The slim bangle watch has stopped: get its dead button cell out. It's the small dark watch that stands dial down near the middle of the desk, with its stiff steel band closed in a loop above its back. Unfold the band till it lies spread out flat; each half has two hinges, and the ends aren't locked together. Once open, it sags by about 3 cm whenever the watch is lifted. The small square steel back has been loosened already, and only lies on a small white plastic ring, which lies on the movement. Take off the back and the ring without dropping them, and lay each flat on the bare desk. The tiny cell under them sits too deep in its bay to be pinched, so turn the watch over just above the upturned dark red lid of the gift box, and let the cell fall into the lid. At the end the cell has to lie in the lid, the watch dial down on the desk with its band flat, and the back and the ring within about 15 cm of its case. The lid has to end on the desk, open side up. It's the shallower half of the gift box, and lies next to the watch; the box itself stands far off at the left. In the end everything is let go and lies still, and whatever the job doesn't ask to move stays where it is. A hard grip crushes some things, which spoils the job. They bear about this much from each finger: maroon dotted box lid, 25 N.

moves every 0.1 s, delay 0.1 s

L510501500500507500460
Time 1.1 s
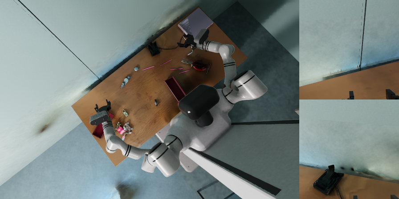C581 R550772395435558549558497581064e613735304 L422774287465558573590501543065e500735208

L519503501499513500460
L524505499499516500460
L526504499499518500467e483490479
L526504498499518499478e480489480
L524503497499518500494
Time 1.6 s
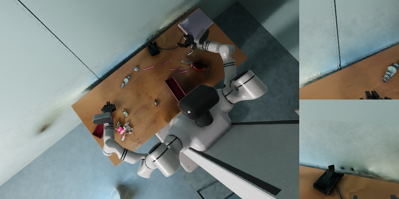C581 R550772395435558549558497581064e613735304 L435776288487559580599502514000e494732202

L525503499499518500500
L526503501499518500500
L526504500499518500500
L526504500499519500500
L526504501499519500500
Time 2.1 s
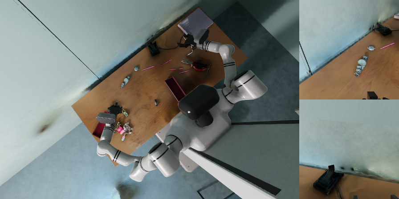C581 R550772395435558549558497581064e613735304 L447778287511560579599502484000e486729200

L526504501499518501500
L526505500499518501500
L526506500499519500500
L526506501499519500500
L526505501499518500500
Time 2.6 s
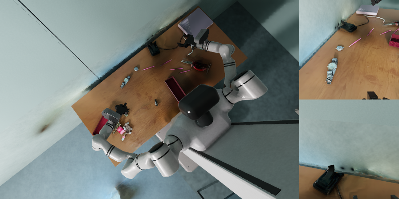C581 R550772395435558549558497581064e613735304 L461781287536562570588502452000e477726205

L526506500499518500500
L526507500499519500500
L526508501499519500500
L526508501499519501500
L526508500499518501500
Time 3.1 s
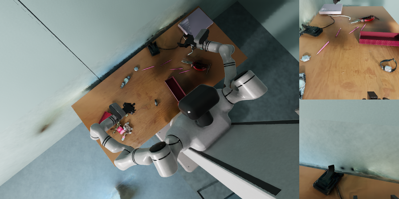C581 R550772395435558549558497581064e613735304 L475785287557563552566502425000e470723215

L526508501499518500500
L516505501499511500500
L514503502499509500500
L516505499499511500500
L517505501500511500500
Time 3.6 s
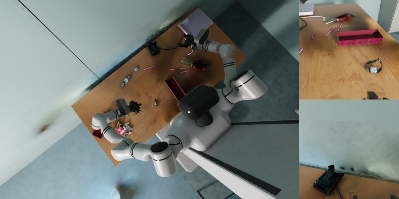C581 R550772395435558549558497581064e613735304 L485789287568564536546501411000e468721225

L511503501500507500500
L509503500499506500500
L508503500499506500500
L508502500500506500500
L508502500500505500500
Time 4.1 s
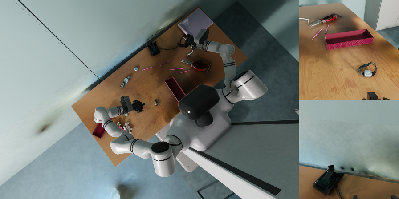C581 R550772395435558549558497581064e613735304 L490791287572564527535500406000e467719232

L508503500500505500500
L508503500500505500500
L505502500499504500500
L503500500
hold
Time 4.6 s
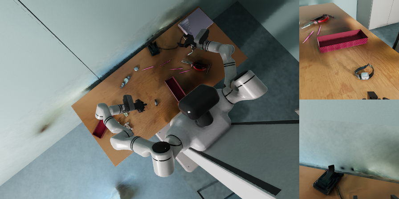C581 R550772395435558549558497581064e613735304 L493792287573564521528500404000e467718236

hold
hold
hold
L511506501
L521511503
L527513503
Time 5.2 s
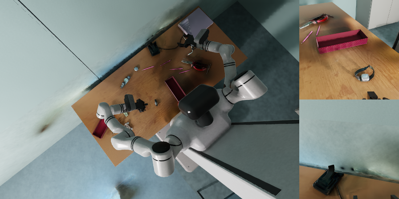C581 R550772395435558549558497581064e613735304 L496793287573565520527500404000e469720236

L524512503
L519509503
L515506503
L513504503
L511503503
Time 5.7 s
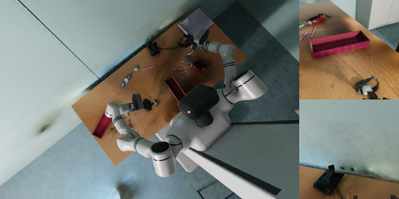C581 R550772395435558549558497581064e613735304 L506797289574565520527500404000e475725233

L506502502
L505501502
L505501502
L507501502
L507501502
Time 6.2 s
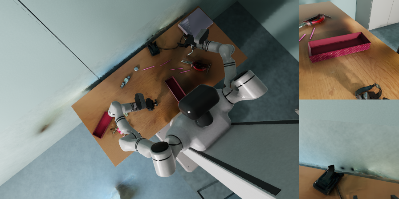C581 R550772395435558549558497581064e613735304 L510798290574564520527500404000e477727233

L504501501501500500540
L500500501501499500540
L499499500500499500540e494497497
L498499501500500500535e493496498
L496499501500500500523
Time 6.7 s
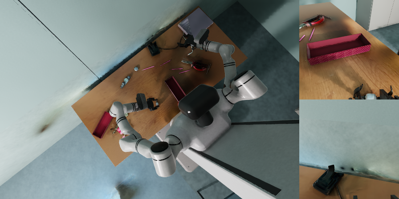C581 R550772395435558549558497581064e613735304 L511798290574564521527500404047e477727232

L497499501500500500511
hold
hold
hold
hold
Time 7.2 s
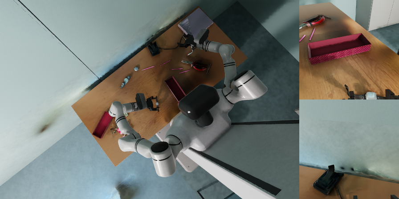C581 R550772395435558549558497581064e613735304 L511798290574564521527500404063e476726232

hold
hold
L501499500498501507500
L502498500496502514500
L503498500496504517500
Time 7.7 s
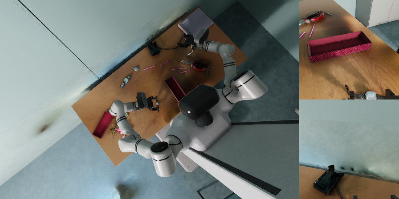C581 R550772395435558549558497581064e613735304 L511797290570570518527499404063e476727231

L503498500495505517500
L503497502495505517487
L502497504495505518487
L501496506495505518492e495490525
L501495508495505518500e496487531
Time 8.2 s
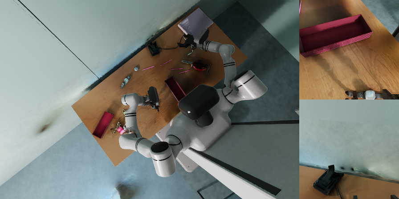C581 R550772395435558549558497581064e613735304 L512796291545589505522495403052e477726235

L498495509495506519500
L500496508495506518500
L502495509495506518500
L501496508494505518500e514481542
L503503508496504513500e511483532
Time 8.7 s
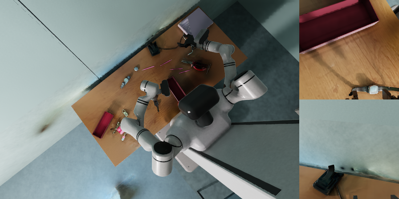C581 R550772395435558549558497581064e613735304 L510795294513599492517489402052e480720251

L501509507498504508500
L501510505499502505500
L502508504
L502507502e497493505
L501507501e495492505
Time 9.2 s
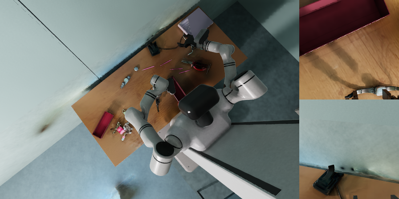C581 R550772395435558549558497581064e613735304 L511798296502599488515488402052e484716260

L499506503
L499506502
L501506501
L501504501e498495503
L501502500e497495503
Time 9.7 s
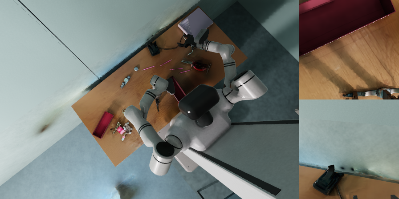C581 R550772395435558549558497581064e613735304 L510801297501599488515488402052e483714262

hold
hold
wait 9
L502492499
L503482497501500500500
L503481487508500501500
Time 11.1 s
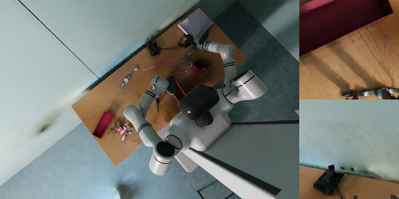C581 R550772395435558549558497581064e613735304 L511799296502599488515488402052e481713261

L502486476513500502500
L501494468513500502500e473508464
L500497471514500502500e478507465
L500507481508501501500
L500515491
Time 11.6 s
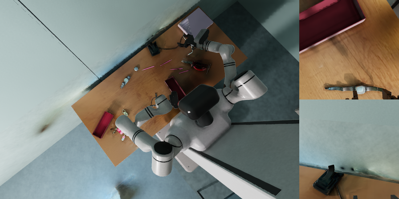C581 R550772395435558549558497581064e613735304 L513794285498600509514509401052e472716248

L501516497
L502514497
L502510498
L502507499
L502503499
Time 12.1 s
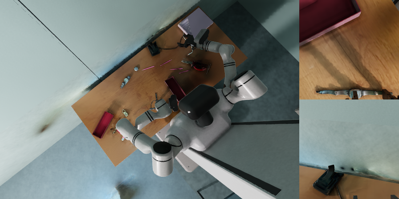C581 R550772395435558549558497581064e613735304 L512801283498599510514510402052e472718245

L502501499
L502495499496495498500
L502489499492490498500
L502489501493486498474
L503493501495485498474
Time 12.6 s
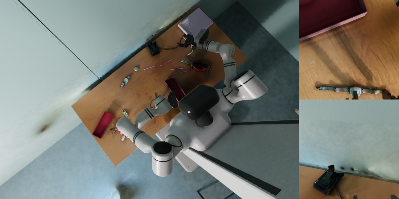C581 R550772395435558549558497581064e613735304 L512798283499600503525504403047e473718247

L501497502497484499483
L502499503499483500500e502500503
L502500502500484500500e501500502
L501501502501486500500
L501501502500470500500
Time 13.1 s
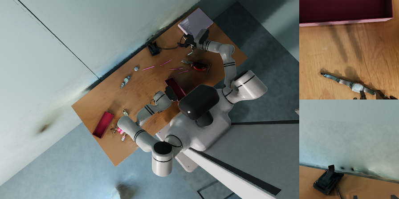C581 R550772395435558549558497581064e613735304 L513797284499600500553500415026e475719248

L502500501500455499500
L503500499500452499500
L503500498500453499500
L504500499500453499500e511509494
L503500500500452500500e509507496
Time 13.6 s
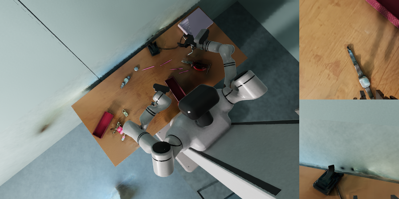C581 R550772395435558549558497581064e613735304 L512797284500600500598500482026e481725244

L502500501500474500500
L502501500500495499500
hold
hold
hold
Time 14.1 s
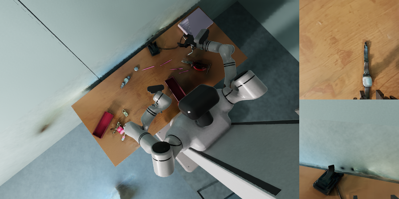C581 R550772395435558549558497581064e613735304 L513797284500600500599500514026e483726244

hold
L500502506
L499503510
L500502511
L501502508e491489512
L501503506e489488511
L497505506
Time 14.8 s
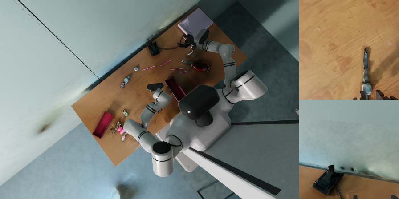C581 R550772395435558549558497581064e613735304 L513799288501600499599499514026e482725246

L498506505
L500504502
L501503501e493492506
L501504500e491491507
L498502501
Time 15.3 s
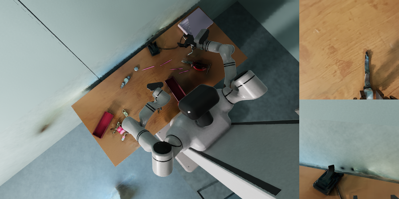C581 R550772395435558549558497581064e613735304 L512801289501600500599499514026e480722248

hold
L500500500500501501494
L500500500500501501494
L500500500500500500488
L500500500500500500489
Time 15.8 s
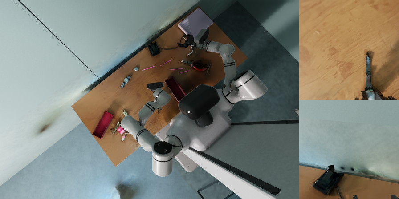C581 R550772395435558549558497581064e613735304 L512802289500600500599500513019e479721249

L500500500500500500491
L500500500500500500493
L500500500500500500494
L500500500500500500494
L500500500500500500504
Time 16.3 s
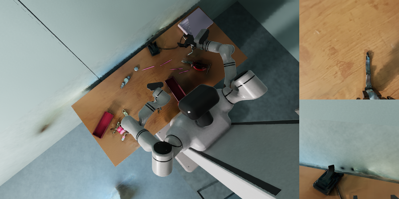C581 R550772395435558549558497581064e613735304 L512802289500600500599500513016e478721249

hold
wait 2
L499495501
L498491502
L488493509
L479497514
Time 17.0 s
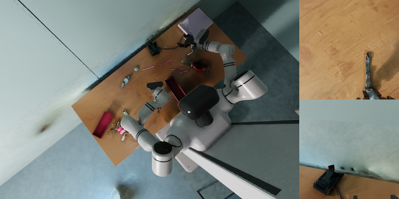C581 R550772395435558549558497581064e613735304 L511800290500600499599500513016e478720250

L474500517e487485506
L476501517e488485507
L483505512
L493510505
L500509501
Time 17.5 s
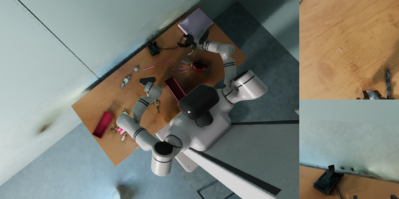C581 R550772395435558549558497581064e613735304 L501801297500600500599500514016e474715252

L501507500
L501503500
hold
L501500500500500500514
L501500500500500500510
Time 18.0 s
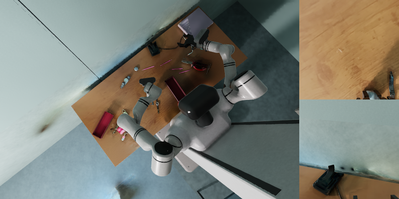C581 R550772395435558549558497581064e613735304 L501803297500600500599500514017e474716252

L502492499500501500506
L502485498e492490503
L509487490e492494499
L514492482
L511497486
